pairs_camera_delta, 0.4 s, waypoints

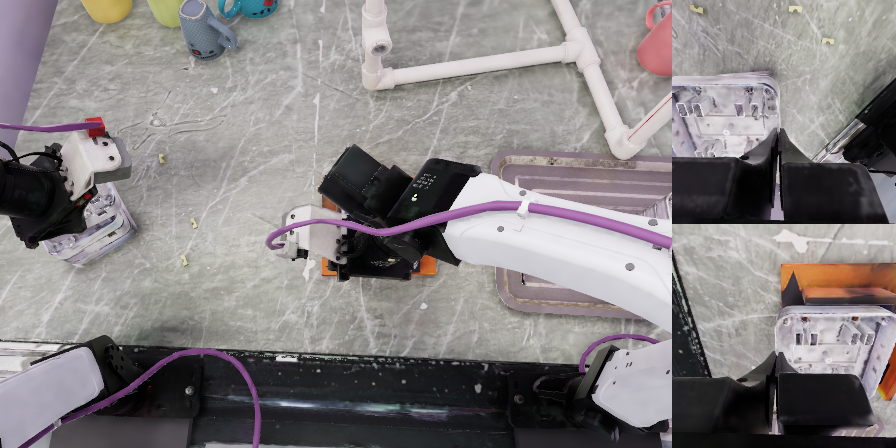R 55 59 660, -30 33 90, 1 -94 35, 2. L -331 -2 625, 33 13 94, 50 82 -29, 2. Camera 706, -2 -34 -94

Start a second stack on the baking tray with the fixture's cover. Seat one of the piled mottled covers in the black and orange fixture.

R: position x=+61 y=-24 z=-32 rotation rx=+2.2 ry=+7.2 rz=+25.9 grip=-2 | L: position x=+133 y=+10 z=-29 rotation rx=-0.4 ry=+2.4 rz=+9.1 grip=-2
